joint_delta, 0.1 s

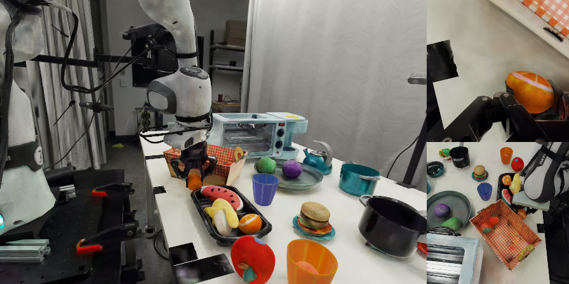R joints -9 26 28 -147 68 180 48, 402 114 39, 10 24 -97, 98 -19 5, 42. Camera 216 -486 349, 36 89 -27, 93 -36 5

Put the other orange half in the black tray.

R562383418444398417615459
